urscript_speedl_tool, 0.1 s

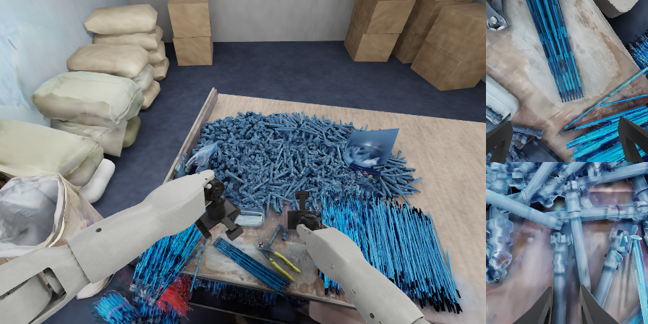R 212 856 475, 1 77 64, 100 -1 -1, 23. L -74 733 359, 8 99 -11, -77 0 -64, 89. Base. Camera 873, 0 75 66, 100 0 0

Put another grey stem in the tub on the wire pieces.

speedl(in_tool([-0.001, -0.019, -0.001, 0.04, -0.01, 0.00]), a=5) # right
rq_move(186) # right
speedl(in_tool([0.000, 0.000, 0.000, 0.00, 0.00, 0.00]), a=5) # left
rq_move(4) # left
set_base([0.000, 0.000, 0.00])
